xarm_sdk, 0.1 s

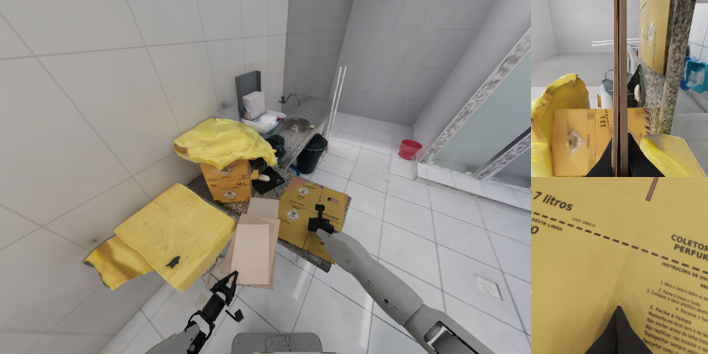R 617 -215 25, 66 -8 -74, -12 -99 0, 0. L 334 179 115, 85 -53 -1, -1 0 -100, 7. Base. Camera 155 60 823, 72 0 -70, 0 -100 0
right.set_servo_cartesian([617.3, -215.0, 25.3, 179.7, -42.0, -6.7])
right.set_gripper_position(0)
left.set_servo_cartesian([334.1, 179.1, 115.1, -90.4, -0.1, -122.3])
left.set_gripper_position(70)
base.move(0.0, 0.0, 0.0)

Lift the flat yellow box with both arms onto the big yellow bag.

right.set_servo_cartesian([605.8, -214.4, 20.9, 179.5, -43.5, -6.0])
left.set_servo_cartesian([329.3, 201.6, 117.9, -90.3, -0.1, -121.6])
left.set_gripper_position(0)
